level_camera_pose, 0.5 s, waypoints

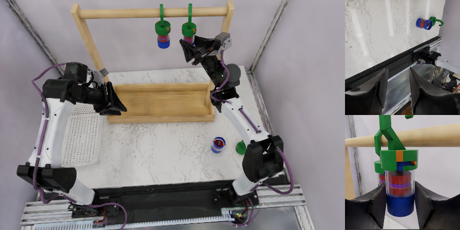R 48 473 578, -56 -54 63, 75 1 67, 40. L -209 648 400, 60 73 31, 77 -64 2, 33. Camera 965, -1 87 50, 100 1 0
R512618395444446563575501567040 L448662350560573531577436502033

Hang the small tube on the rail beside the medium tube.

R512618399444446563575500567000 L448662350560573531577436501034
